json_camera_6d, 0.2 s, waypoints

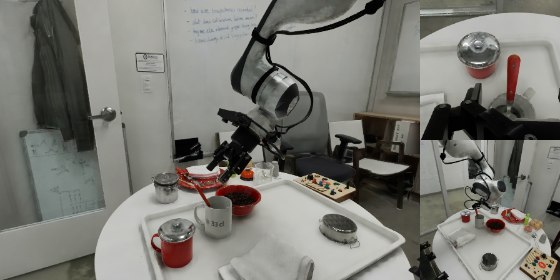R 11 102 625, -66 75 -7, -36 -23 90, 84. Camera 446, -1 -97 -25
{"arm": {"position": [0.011, 0.102, 0.625], "rotation": [-0.660, -0.621, -0.423, -0.362, -0.231, 0.903], "gripper": 0.084}}

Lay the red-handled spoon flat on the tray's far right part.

{"arm": {"position": [-0.002, 0.116, 0.622], "rotation": [-0.655, -0.619, -0.433, -0.377, -0.229, 0.897], "gripper": 0.044}}
